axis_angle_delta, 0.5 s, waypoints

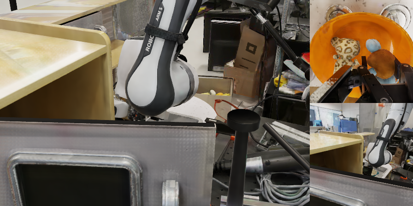R 523 20 57, 7 19 -98, -100 -6 -8, 41. Camera 90 635 626, 43 -79 -44, -88 -48 0

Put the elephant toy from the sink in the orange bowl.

position: 1.0 -0.3 -0.8; rotation: -0.89 -0.29 0.36 1.2; gripper: 5.4
